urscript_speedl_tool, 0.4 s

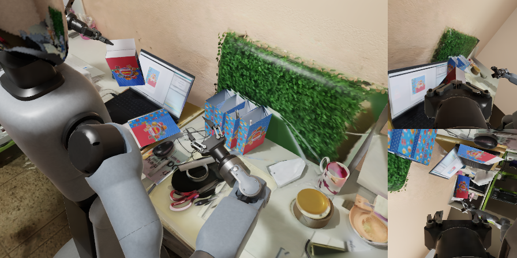R 3 662 666, -53 -8 85, -82 31 -48, 65. L -343 599 1077, 88 39 -26, -4 -48 -87, 2. Camera 957, 0 72 70, 100 0 0

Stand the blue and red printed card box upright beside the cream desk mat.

speedl(in_tool([0.055, 0.008, 0.175, -0.38, -0.39, 0.21]), a=5) # right
rq_move(90) # right
speedl(in_tool([0.021, 0.141, 0.224, -0.53, -0.31, 0.20]), a=5) # left
rq_move(254) # left
